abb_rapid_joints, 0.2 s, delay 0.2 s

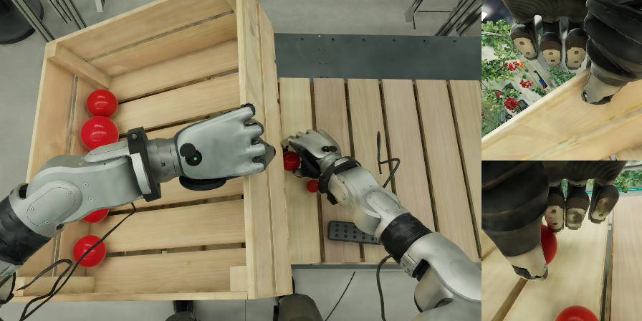R joints -32 -47 50 17 -15 1 -1, 326 -174 306, -7 24 -97, -98 -20 2, 33, tips -7 -80 135, -10 -130 139, 3 -89 86, 15 -87 85, 32 -94 83. L joints -88 53 -65 -7 38 -25 3, 287 -74 553, 36 -45 -82, -13 -89 44, 7, tips 2 90 129, 0 111 132, 9 87 86, 22 90 85, 38 96 78. Camera 138 -24 986, 29 -7 -95, -15 -99 3
T_ROB_R: MoveAbsJ [-32.5,-47.5,49.6,17.5,-15.0,1.2,-1.0], vmax, fine, tool0;
T_ROB_R: g_MoveTo 33.1;
T_ROB_R: Set_thumb [-6.6,-80.4,135.1];
T_ROB_R: Set_index [-9.7,-129.8,139.1];
T_ROB_R: Set_middle [2.9,-88.6,86.2];
T_ROB_R: Set_ring [15.4,-87.5,85.2];
T_ROB_R: Set_little [32.4,-93.9,83.1];
T_ROB_L: MoveAbsJ [-88.3,52.5,-65.1,-6.6,38.0,-24.8,3.5], vmax, fine, tool0;
T_ROB_L: g_MoveTo 7.3;
T_ROB_L: Set_thumb [2.2,89.6,129.5];
T_ROB_L: Set_index [0.4,111.3,132.1];
T_ROB_L: Set_middle [8.6,87.4,86.1];
T_ROB_L: Set_ring [22.2,90.2,84.7];
T_ROB_L: Set_little [37.5,95.9,78.0];

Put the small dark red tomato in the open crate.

T_ROB_R: MoveAbsJ [-26.5,-61.8,43.8,11.6,-8.1,-7.4,0.6], vmax, fine, tool0;
T_ROB_R: g_MoveTo 29.3;
T_ROB_R: Set_middle [2.9,-88.6,86.1];
T_ROB_L: g_MoveTo 0.0;
T_ROB_L: Set_thumb [2.1,89.3,129.6];
T_ROB_L: Set_index [0.4,111.7,132.3];
